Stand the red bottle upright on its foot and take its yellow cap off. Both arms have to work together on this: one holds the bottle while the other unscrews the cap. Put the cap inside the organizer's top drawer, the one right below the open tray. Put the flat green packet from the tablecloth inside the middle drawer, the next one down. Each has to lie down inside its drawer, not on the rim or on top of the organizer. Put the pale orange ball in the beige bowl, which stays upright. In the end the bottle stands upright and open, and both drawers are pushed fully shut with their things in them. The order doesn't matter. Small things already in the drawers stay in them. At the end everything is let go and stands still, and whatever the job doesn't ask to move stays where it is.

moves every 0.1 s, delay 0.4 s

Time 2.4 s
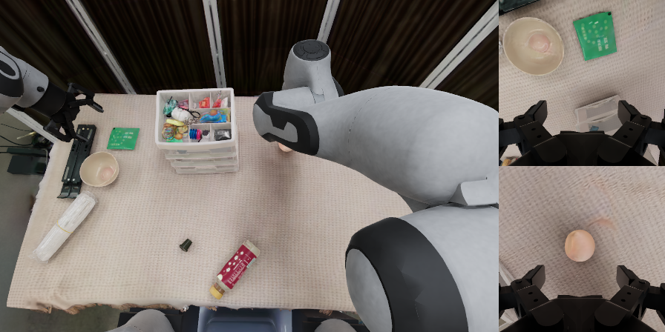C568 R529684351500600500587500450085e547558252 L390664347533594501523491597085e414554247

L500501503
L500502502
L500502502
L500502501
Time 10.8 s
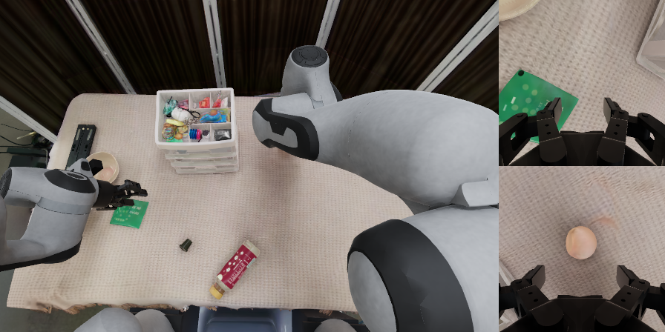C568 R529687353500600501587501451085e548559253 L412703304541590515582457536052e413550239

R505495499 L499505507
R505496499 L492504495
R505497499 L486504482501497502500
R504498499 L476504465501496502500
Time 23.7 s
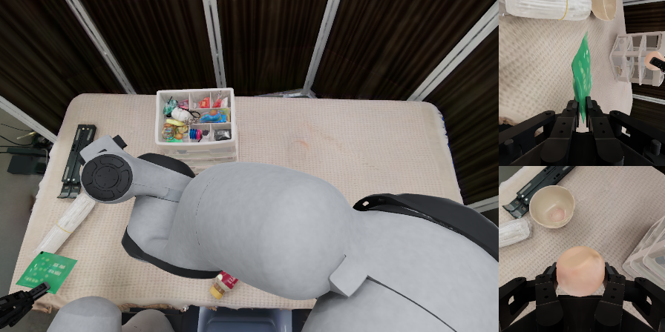C568 R414670311465588531572504569049e524562245 L372681242557553563535415539008e403548209

R454514524506492504500
R471503518505496503500
R484494513504498502500
R490489509504499502500
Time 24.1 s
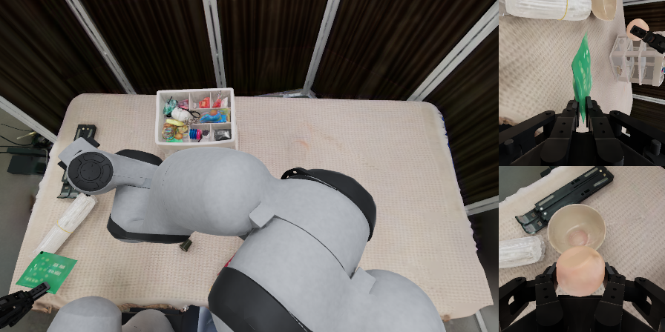C568 R392683318458586529560502580049e512579256 L372681242557553563535415539008e403548209

R494488507503499501500
R495490505
R497493503
R498496501
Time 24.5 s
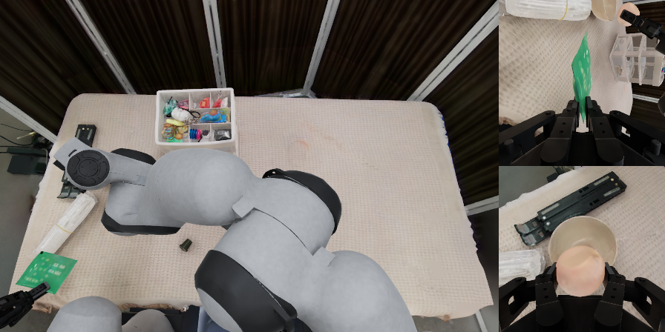C568 R386686322455584530557502582049e507588260 L372681242557553563535415539008e403548209

hold
hold
R501501498
R501501499
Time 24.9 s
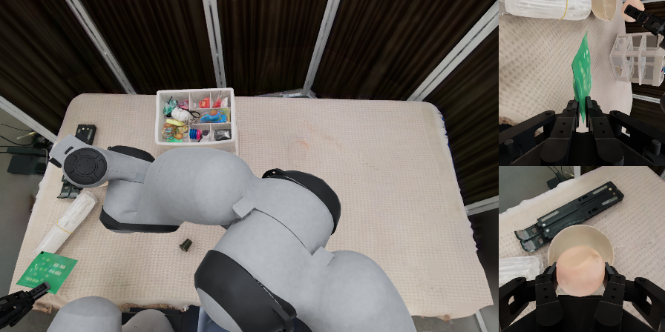C568 R385684323454583532556500583049e507588260 L372681242557553563535415539008e403548209

R502501500
R502501500
hold
hold
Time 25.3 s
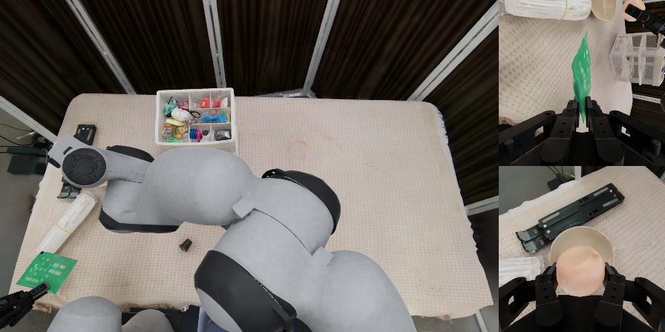C568 R384683323454583532556499583049e507588259 L372681242557553563535415539008e403547209

hold
R495512504
R488523508
R481535511
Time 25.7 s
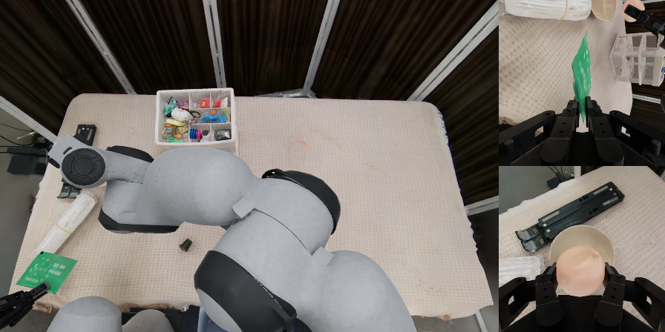C568 R385684323455583531557500582049e507589260 L372681242557553563535415539007e403547209

R475542514
R474538513
R475532512
R477524512503498501500
R479519512503498501500
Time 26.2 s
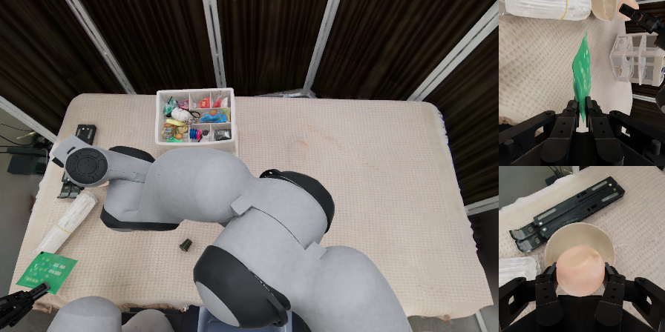C568 R383691325455584531558501581049e505594261 L372681242557553563535415539007e403547209

R483511509503498500500
R487506506503498500500
R490501502502498500517
R492499500502498500517
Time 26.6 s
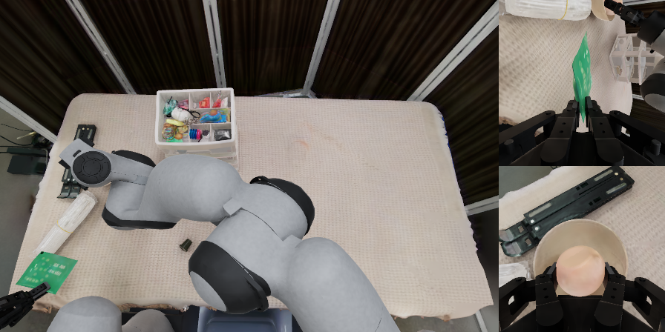C568 R379700328455584530558502581049e501605263 L372681242557553563535415539007e403547209

R493498499502498499513
R494498499
R495500498
R497501499
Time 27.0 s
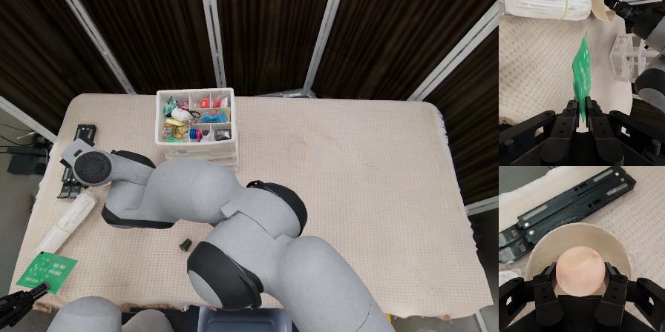C568 R377702329454583531559502581062e500609263 L372681242557553563535415539007e403547209

hold
R501501501
R501501501
R501500501
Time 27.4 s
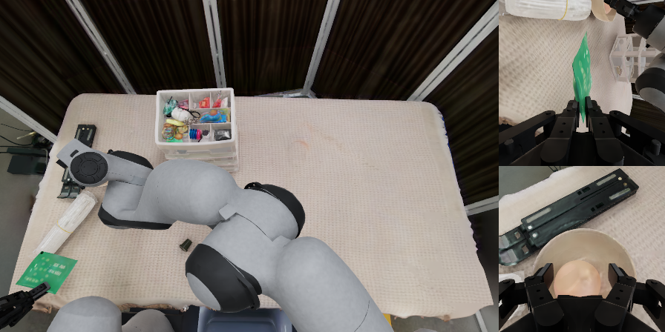C568 R375701329454583531557500582066e499610262 L372681242557553563535415539007e403547209

hold
hold
hold
R505485496
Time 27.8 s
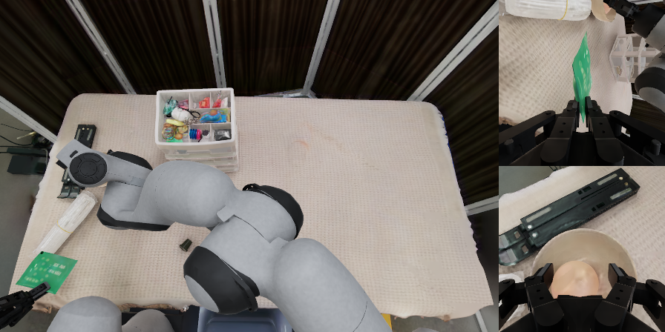C568 R375702329455583532557500582066e499610262 L372681242557553563535415539007e403547209

R511471492
R519455487
R528443482500502501500
R548442474499508500462
R566447467500514500462
R587459459500522499466
R602468452501527499476
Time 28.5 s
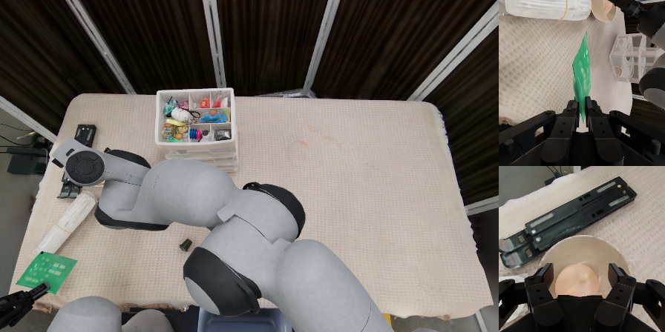C568 R375694328454582533557499582066e500603260 L372681242557553563535415539007e403547209

R612474448501532500485
R617476445501534501495
R620485451500535502500
R622494458500534503500
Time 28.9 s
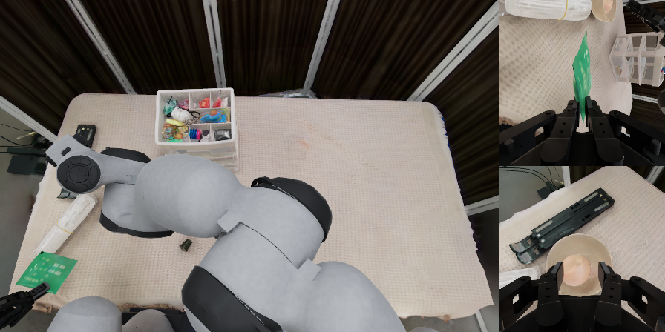C568 R389681323458581541569499572033e505583251 L372681242557553563535415539007e403547209

R621510473500533502500
R618522485500531502500
R610531495500529502500
R603536501501527502500
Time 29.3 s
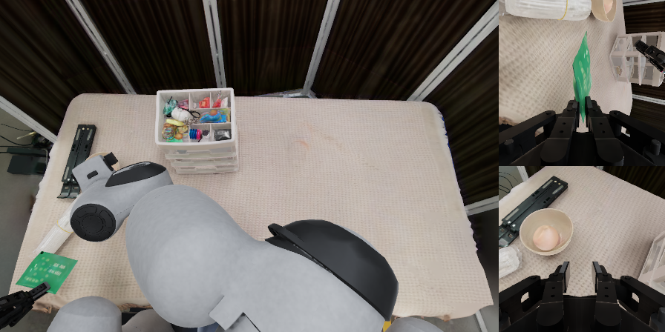C568 R420677312475578557590497543028e511563234 L372681242557553563535415539007e403547209

R583531503501522502500
R565525503501517502500
R540514506501511502500
R524508511501506502500
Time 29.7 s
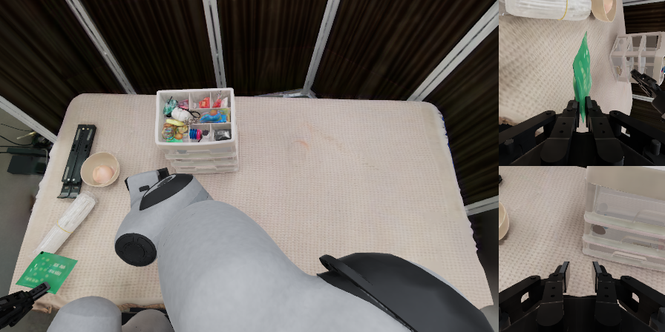C568 R450686313491578562599498516028e517557230 L372681242557553563535415539007e403547209

R513505508501503501500
R509505504
R506505500
R505506498
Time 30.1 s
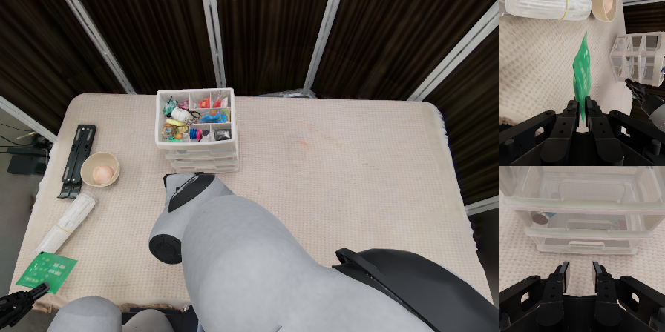C568 R461689315497577564600499505028e518557231 L372681242557553563535415539007e403547209

R505506497
R505506497
R505506497
R504504497
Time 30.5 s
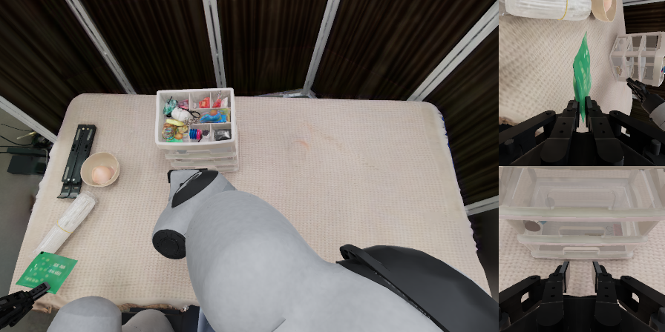C568 R462689317498577564600499504028e518557231 L372681242557553563535415539007e403547209

R503502497
R502501497
R501500497
R500499497
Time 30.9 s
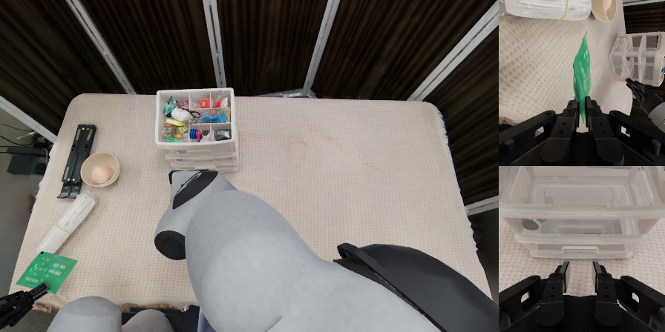C568 R463690317498577564600499504028e518557232 L372681242557553563535415539007e403547209

R500498498
R500498499
R501498499
R501498500
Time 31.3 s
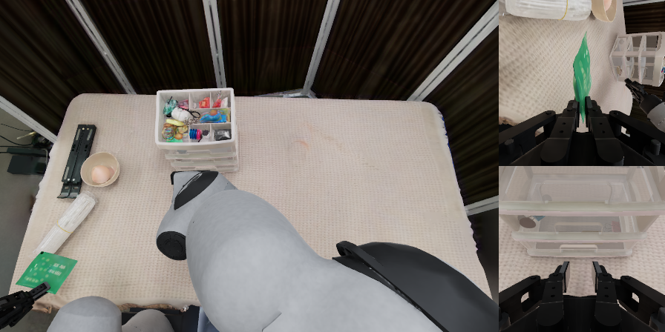C568 R463691316498577564600499504028e518557232 L372681242557553563535415539007e403547209

R501498500
R501497500
R501498499
R500498499
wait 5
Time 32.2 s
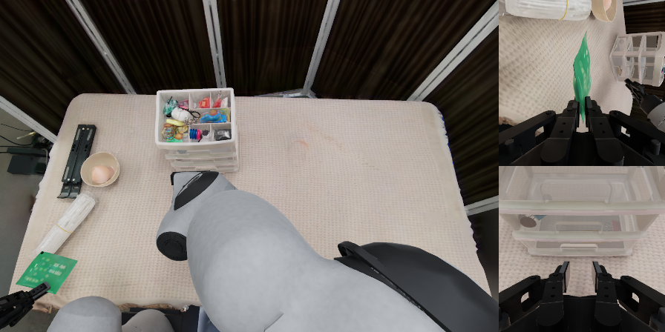C568 R463691316498577564600500504028e518557232 L372681242557553563535415539007e403547209

R500500505 L496496514500503499493
R499500509 L492492529501506498493
R498500513 L486485553502511497493
R497500516 L480479571503516495493
R495501518 L479475584502518492493
R493502518 L480474589501518491493
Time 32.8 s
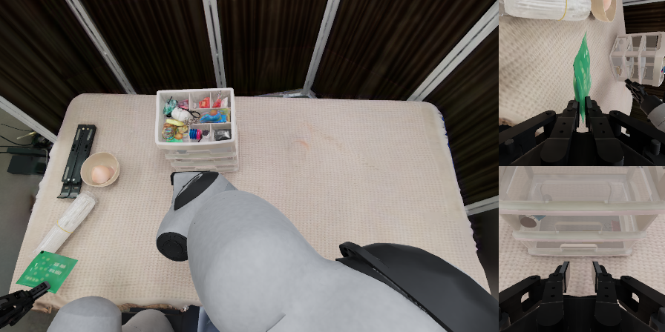C568 R464691316498577564600500504028e519557232 L372680244557552563536415538007e403548210

R492504518 L491474588496515491493
R491507518 L501474586491511492493
R491509519 L519472580484504494493
R490510519498500500500 L533469575478499497493
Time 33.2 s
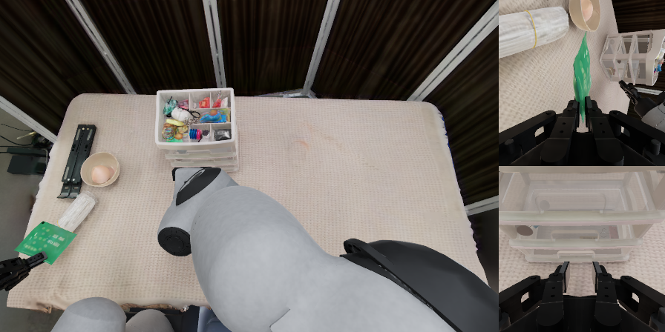C568 R464689320498576565600500503028e519557233 L368673267566551555540414531007e402548216

R489511519 L544469566473494500493
R489511518497499501500 L550468560470491503493
R489511514497498501500 L544471545474491504493
R490511510497498501500 L537477533478491504493
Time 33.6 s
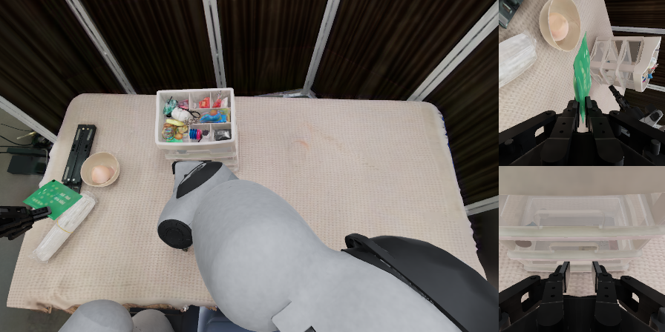C568 R464688325499575566600499502028e519558234 L374665295573555541539417541007e405548224

R491510507497498500500 L521487514486494503493
R491509505 L508495502491496502493
R491509504498499500527 L500501495495497501493
R491509504498499501527 L498503493496499500493
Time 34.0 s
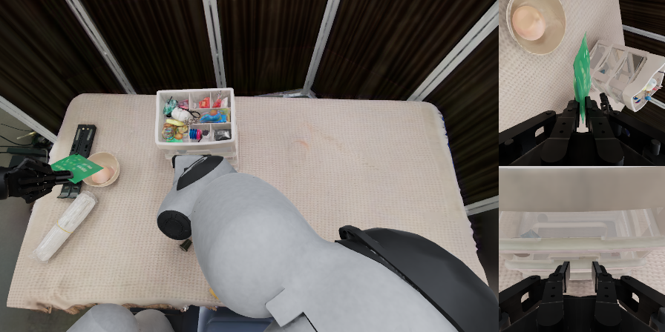C568 R464688327499576566600500502028e518559235 L387658310568565532538430561007e413546224

R493508504498499500524 L498503493497499500493
R495507504499499500515 L498502494
R498504503499499500505 L498501495
R499500502 L498500496
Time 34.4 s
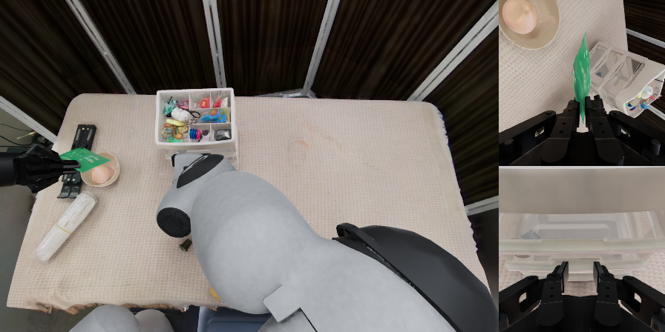C568 R463689328499576565600500502040e517560236 L389656312566568531537434565007e418545223

R499497501 L499499498
R500496500
R501497496 L501498500
R501497494 L502499500
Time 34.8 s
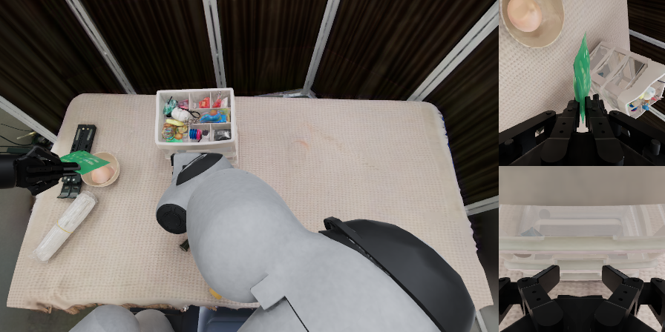C568 R462692329498577564600500503055e515561238 L389657311566569530536435567007e418545223

R501497486 L502499500
R502497479 L502499500
R502497466
R503496454
R503496445
R504496440
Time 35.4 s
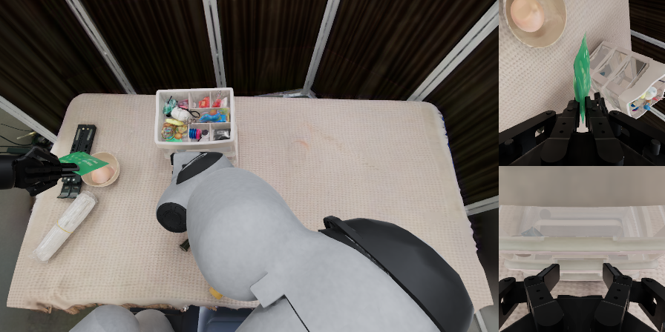C568 R462692329498577563600500503055e515561237 L388657311566569530537436567007e418545223

R504496439
R504496439
R504496443
R504496446
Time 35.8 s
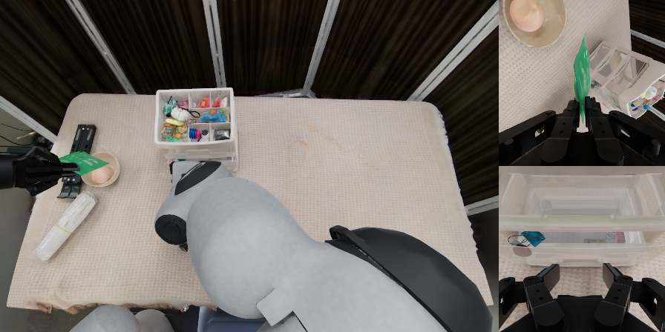C568 R462692319498578563600500503055e517558234 L388657311566569530537436567007e418545223

R504496460
R504496473
R504496484
R504496490
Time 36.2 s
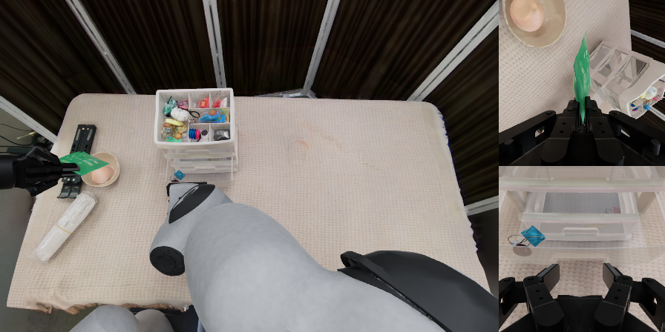C568 R462692305498578562600500503055e520555229 L389657311566569530537436567007e418545223

R504496493503501500500
R504496496
R504496499
R504496502
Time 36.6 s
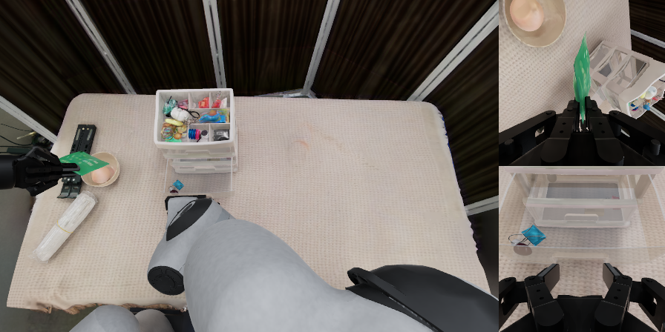C568 R462692299498578562600500503055e521553226 L389657311566569530537436567007e418545223

R503496504
R502496504
R501497504
R501498504
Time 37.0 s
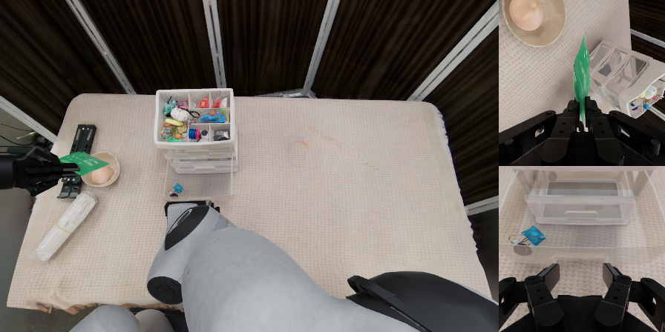C568 R462691297498577564600499504055e522553225 L389656311566569530537436567007e418545223

R502499503
R502500503
R502501502
R502501502
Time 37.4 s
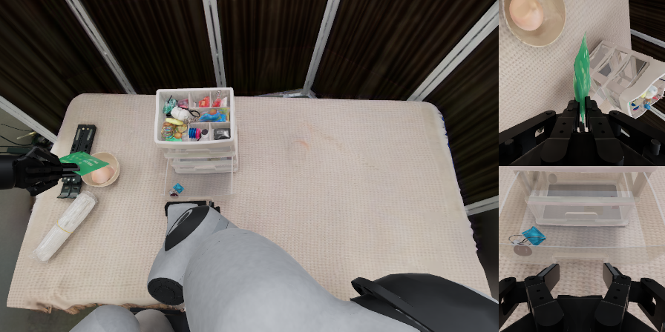C568 R462690298498577564600499504055e522553225 L389656311566569530537436567007e418545223

R502501502
R501501501
hold
hold
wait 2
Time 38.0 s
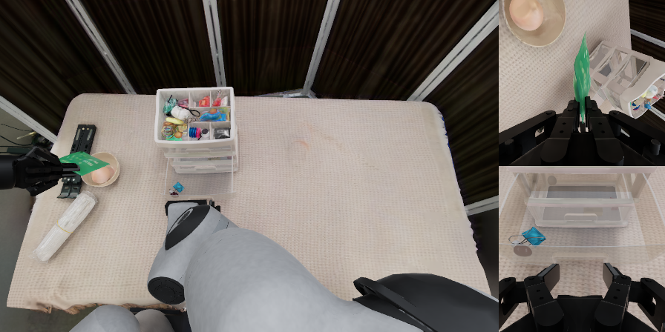C568 R463690298499577564600499503055e523553225 L389656311566569530537436567006e418545223

R499501500499500500491
R499501500499500500491
R499501499499499500494
R498502498
R497502497
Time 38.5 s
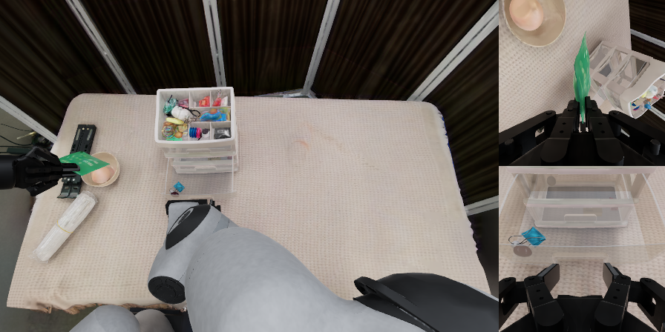C568 R463690299499577564600500502052e523552225 L389656311566569530537436567006e418545223

R497502497
R497502497
R497502497
R498502498
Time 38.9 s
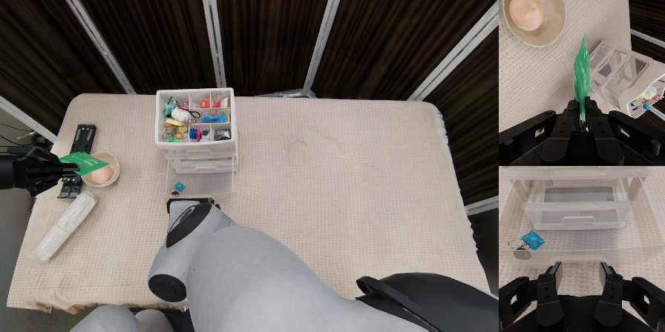C568 R463690299499577564600500501045e523552225 L389656311566569530537436567006e418545223

R499502499
hold
hold
hold
hold
